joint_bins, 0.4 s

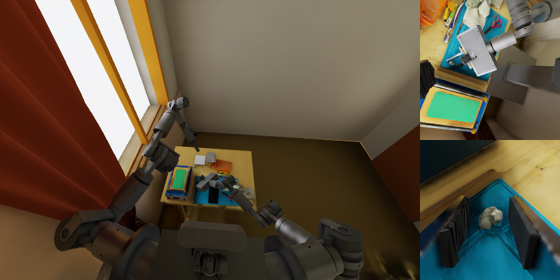R joints 137 -99 -119 -38 19 42 -11, 544 124 22, 47 56 -68, 76 -64 0, 31. L joints -24 111 -41 34 -76 103 46, 571 138 418, -28 -45 -85, -81 -35 46, 96. Camera -103 4 1277, 65 4 -76, 8 -100 1

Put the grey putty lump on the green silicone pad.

130 130 118 129 134 127 133 68 128 128 128 128 128 128 128 255
